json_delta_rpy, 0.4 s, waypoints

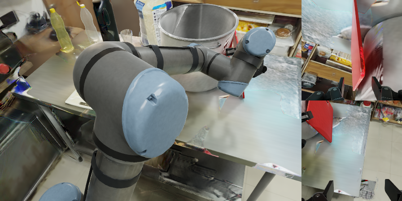R 370 -386 418, 48 1 -88, 3 -100 0, 88. L 657 -151 270, 79 -5 -61, -10 97 -21, 52. Camera -118 4 773, 66 22 -72, 22 -97 -9

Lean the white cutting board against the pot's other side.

{"left": {"position": {"x": -44.4, "y": 11.1, "z": 70.1}, "rotation": {"roll": -0.1, "pitch": 0.0, "yaw": -0.1}}}
